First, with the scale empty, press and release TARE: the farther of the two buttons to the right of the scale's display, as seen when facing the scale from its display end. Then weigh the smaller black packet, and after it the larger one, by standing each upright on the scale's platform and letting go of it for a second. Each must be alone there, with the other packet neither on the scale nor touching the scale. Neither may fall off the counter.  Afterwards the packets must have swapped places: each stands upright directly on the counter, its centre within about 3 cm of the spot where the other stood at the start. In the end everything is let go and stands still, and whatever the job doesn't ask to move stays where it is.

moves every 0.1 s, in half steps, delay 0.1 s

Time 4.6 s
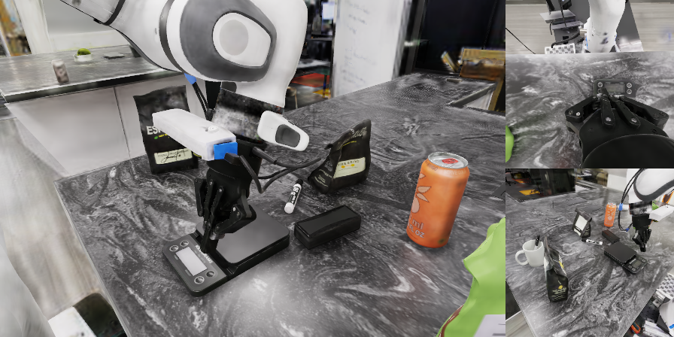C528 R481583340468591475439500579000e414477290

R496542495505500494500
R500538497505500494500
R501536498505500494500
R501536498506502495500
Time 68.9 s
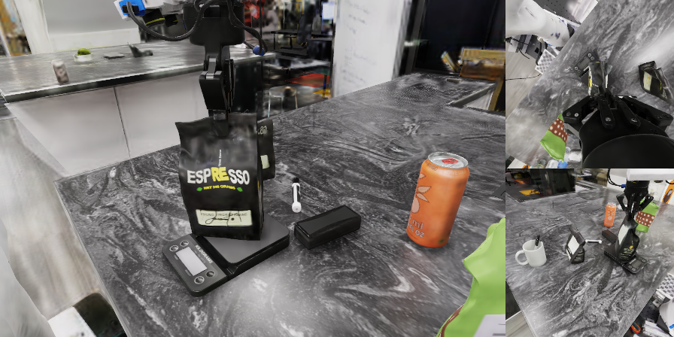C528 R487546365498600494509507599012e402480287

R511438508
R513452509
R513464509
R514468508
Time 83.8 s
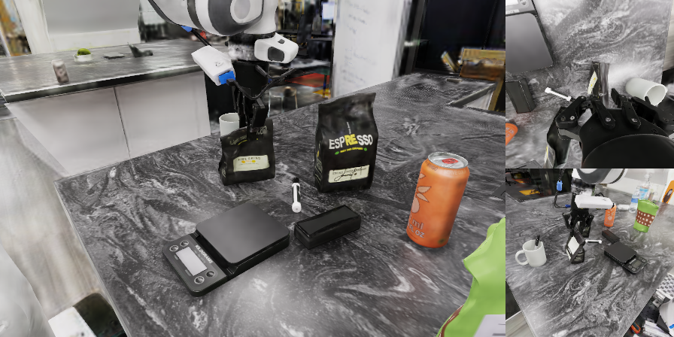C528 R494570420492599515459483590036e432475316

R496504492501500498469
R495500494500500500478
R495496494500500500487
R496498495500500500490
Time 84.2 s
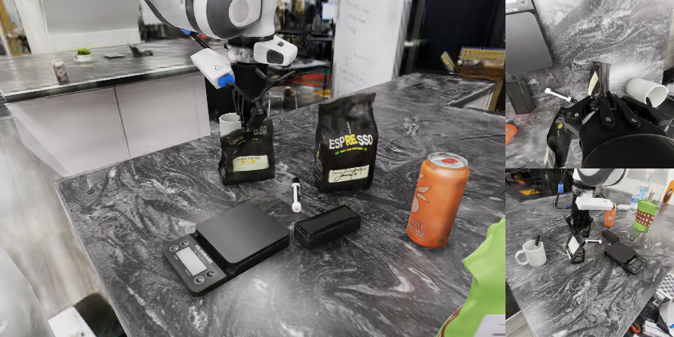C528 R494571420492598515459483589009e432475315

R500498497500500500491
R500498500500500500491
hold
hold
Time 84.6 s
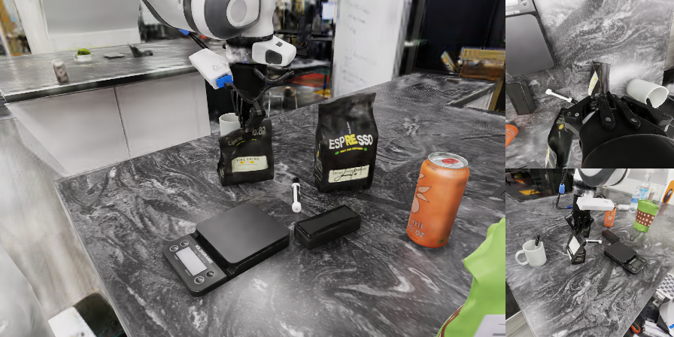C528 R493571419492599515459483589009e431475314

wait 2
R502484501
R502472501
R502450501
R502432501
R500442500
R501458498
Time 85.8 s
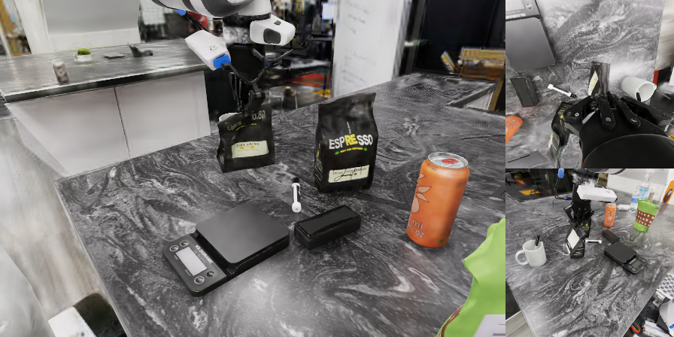C528 R493562420494598517458482589008e429475312

R504496498
R504496501
R505500504
R504502505
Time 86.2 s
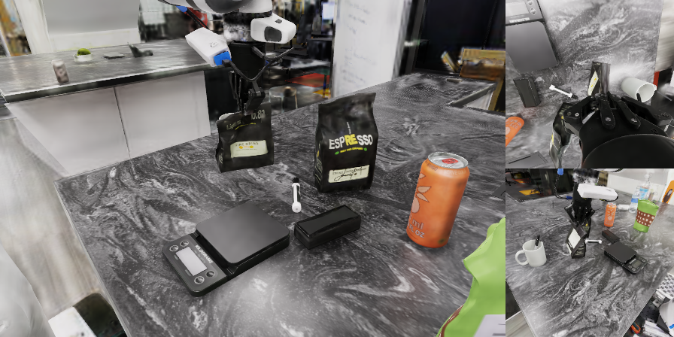C528 R493562419492598516458482589008e429475312

R502504504
R502504501
hold
hold
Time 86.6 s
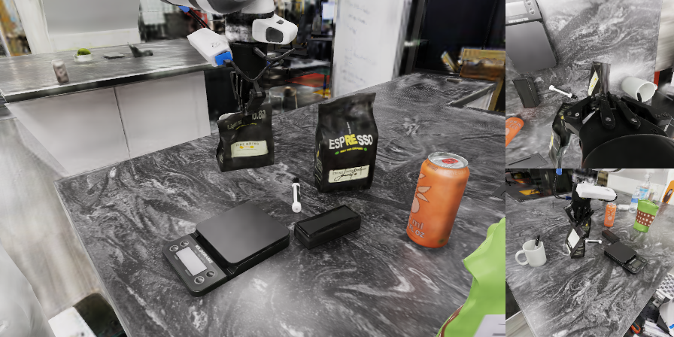C528 R493562420492598516459482589007e430475313

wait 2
R478502504
R454508509
R429510513
R412514513
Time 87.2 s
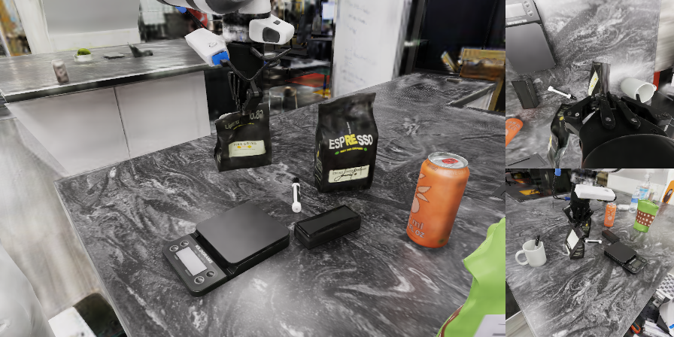C528 R491562421492598515459483590007e429475313

R403512511
R404510509
R406504511
R409502516507504497493
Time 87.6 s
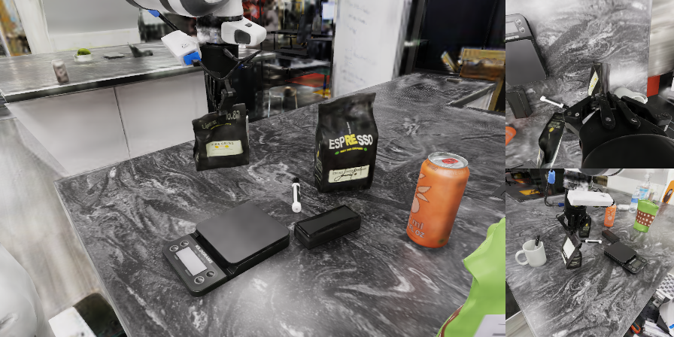C528 R477563425491599513458485589007e427475313

R411502520507504497493
R411502524508504499493
R411504527507504500493
R412504530507504500493
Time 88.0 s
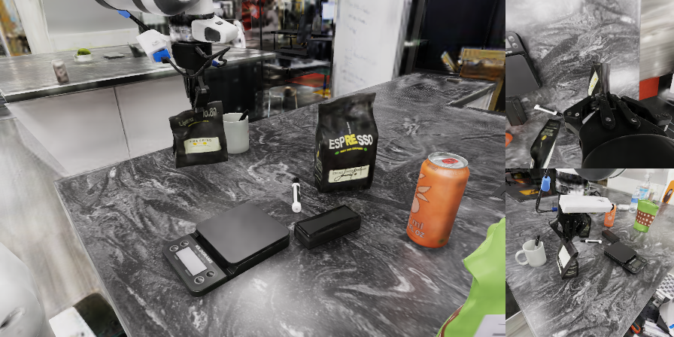C528 R464562428492599512458485590007e424475311

R417510529507502500493
R428512527507502500493
R441514524507502500493
R464514516507504500493
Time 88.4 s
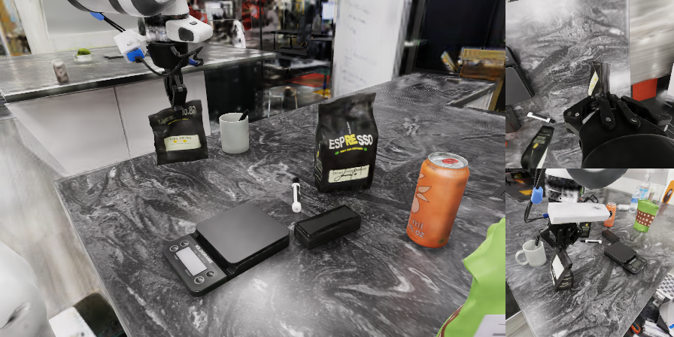C528 R451562433492599513458485590007e422475311

R476524512506504502493
R483532510506502502493
R486536509506502502493
R486536509506502502493
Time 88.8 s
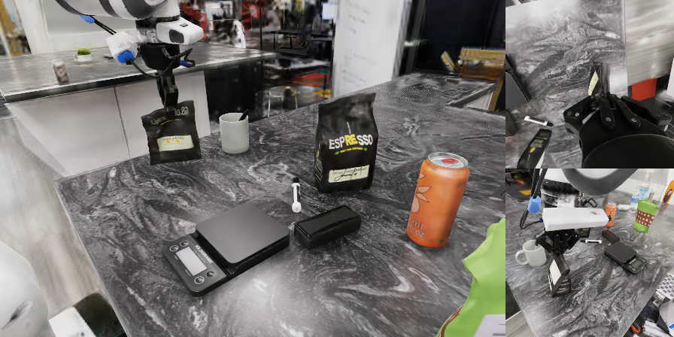C528 R448564434493599513459485590007e422475312

R487532508506502502493
R488530506506502502493
R492530504507502500493
R493532503507502500493
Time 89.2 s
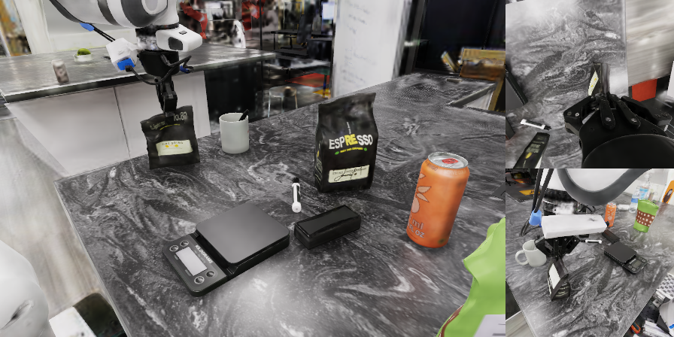C528 R446567435492599513459485590007e422475313

R493528503507502500493
R494522501506502502540
R496516502506502502540
R496514502506502502540
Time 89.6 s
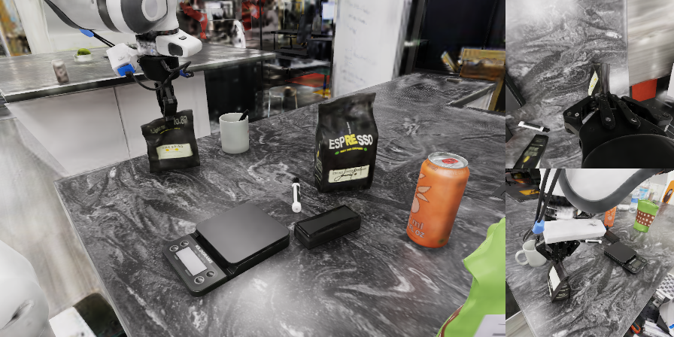C528 R446569435492599513459485590013e423475313

R496512502506502502540
R496512502506502502540
R496512499504502501536
R497510498503500500528
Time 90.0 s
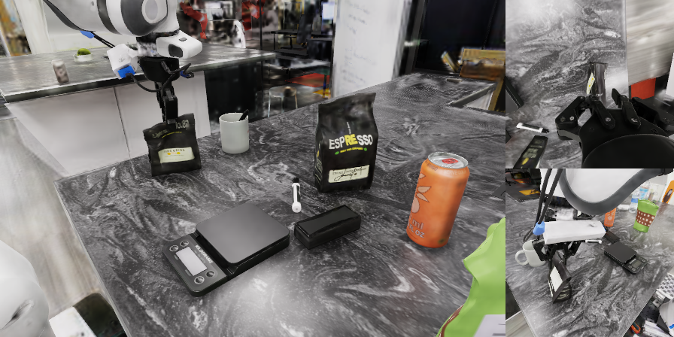C528 R446570436492599515459483590048e423475313

R498504496501500498519
R498500496500500500510
R501496496
R502494497
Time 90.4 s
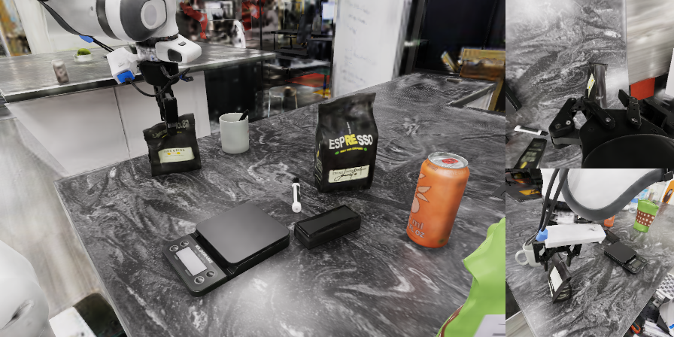C528 R445571436492598515460483590071e422475313

R502496497
R502498497
hold
hold
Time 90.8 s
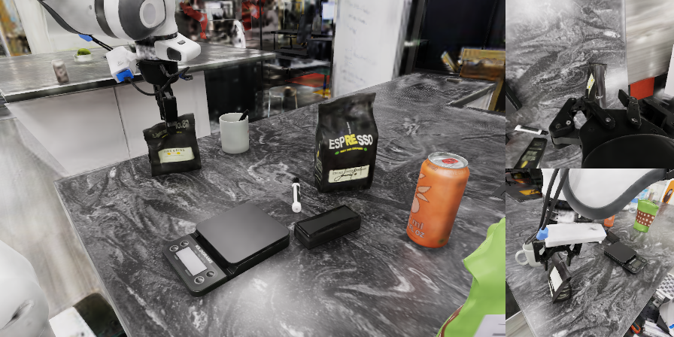C528 R445571435492598516460482590071e422475313

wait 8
R498480499
R500460500
R499430502
R499404504
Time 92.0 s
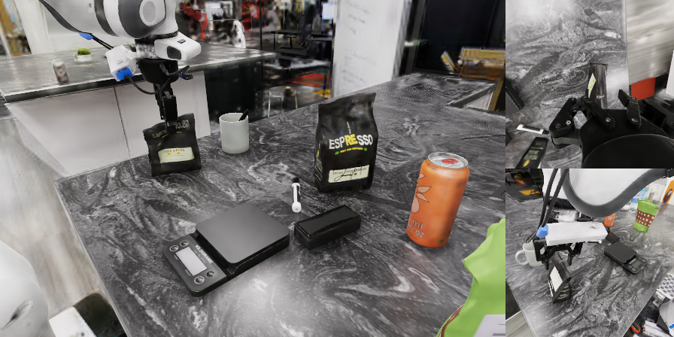C528 R445569434492599515460483590071e422475312

R501396506
R503396507
R503428507
R504458508
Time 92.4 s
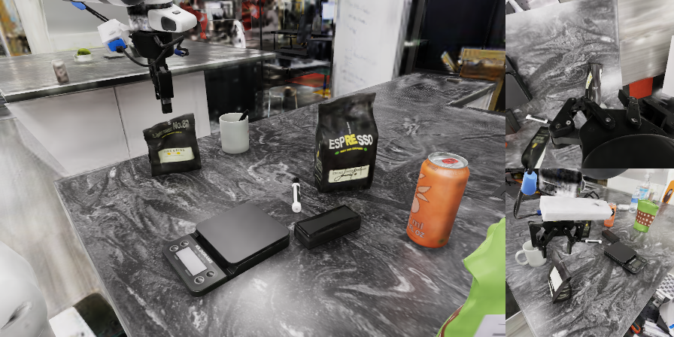C528 R445556434493599515459483590071e420475309

R504484508
R504494508
R504496508
R503496510
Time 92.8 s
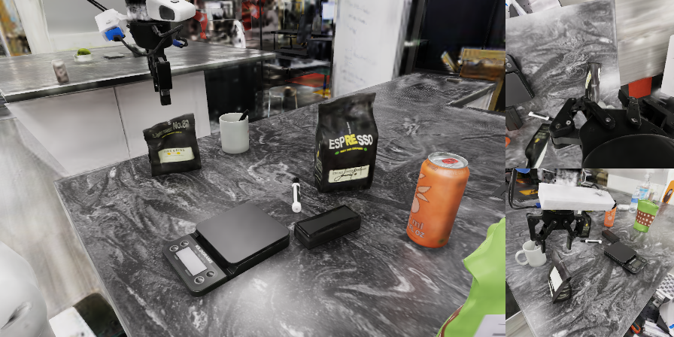C528 R445552434493599516459483590071e419475309

R501496508
R500498507
R499500504
hold
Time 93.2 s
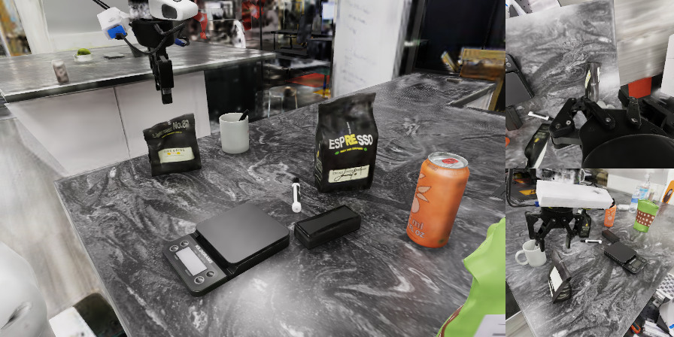C528 R446552435492598515459483590071e420475309

hold
hold
hold
hold
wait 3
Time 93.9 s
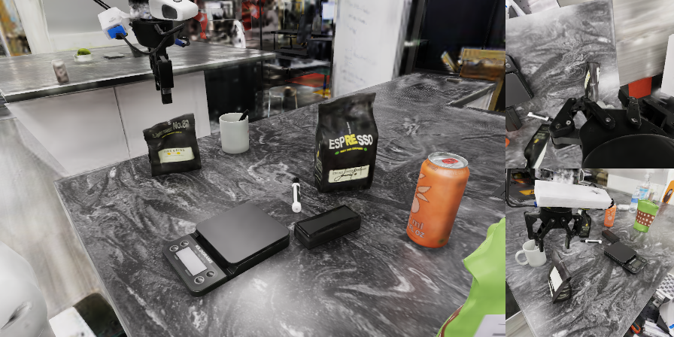C528 R446552435492598515460483590071e420475310

hold
hold
hold
hold
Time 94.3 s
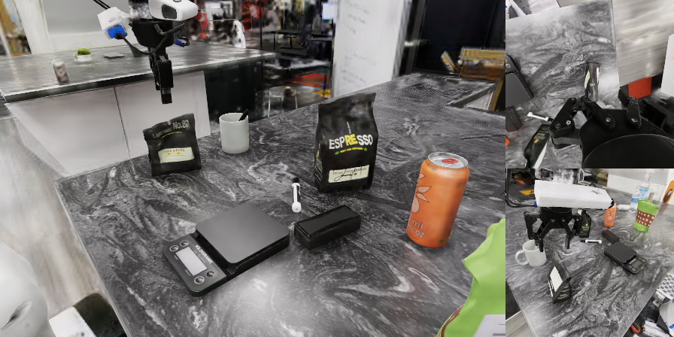C528 R445552435492598515460483590071e420475310

hold
hold
hold
hold
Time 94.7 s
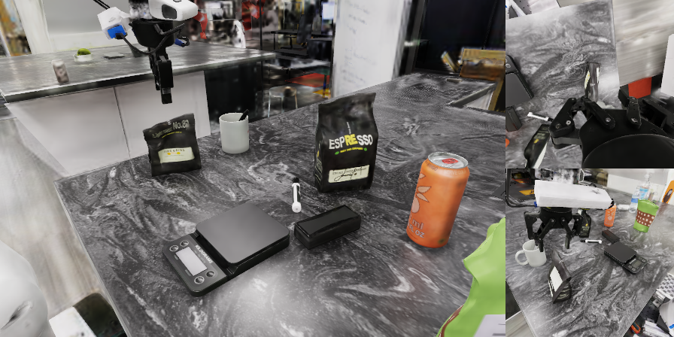C528 R446552435492598515460483590071e420475310

hold
hold
hold
hold
